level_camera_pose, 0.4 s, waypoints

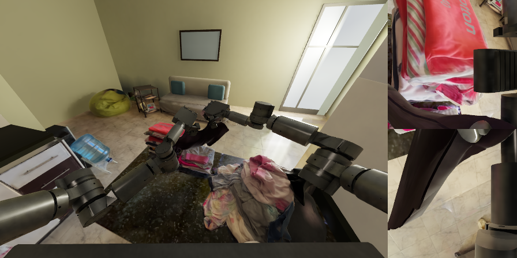R 109 399 671, 5 95 30, 29 28 -92, 0, tips -59 -81 122, -61 -96 121, -32 -87 79, -5 -90 64. L -40 398 603, -15 96 25, -8 -27 96, 0, tips -58 99 109, -56 113 112, -23 101 94, -11 105 33. Base. Camera 724, 0 56 83, 100 0 0
R527600418505595530529528408000t500500500i500500500m500500500r500500500 L490599401485596525492473596000t500500500i500500500m500500500r500500500 B500500500

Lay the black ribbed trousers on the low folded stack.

R533630397504595530527528408000m500499502 L496630379485595526493472596000t499500500i500501501r500500499
